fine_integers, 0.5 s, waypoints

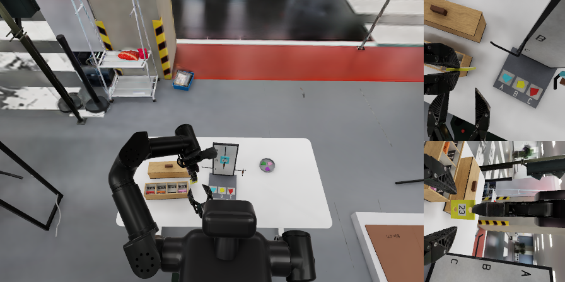R 382 135 160, 90 40 -17, 40 -92 0, 61. L 418 154 190, 0 0 -100, -91 -41 0, 5. Camera -123 37 1324, 57 2 -82, 4 -100 0
38183,13505,15975,-21758,-4610,-18271,6112,41776,15444,18955,-26367,17064,22,500

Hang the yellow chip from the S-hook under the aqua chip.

41447,15274,15047,-21033,-4338,-18630,6190,41783,15441,18957,-26371,17062,24,0
